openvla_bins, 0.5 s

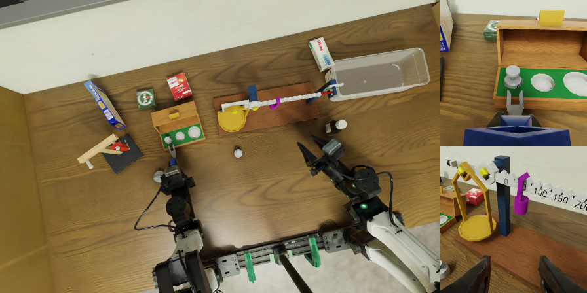R 254 -15 744, -62 -73 30, 77 -64 5, 37. L -158 59 855, -29 -86 42, 95 -31 2, 14. Camera 935, -1 -9 -100

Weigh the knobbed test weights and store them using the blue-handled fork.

128 128 128 128 128 128 98 129 127 128 129 128 128 0
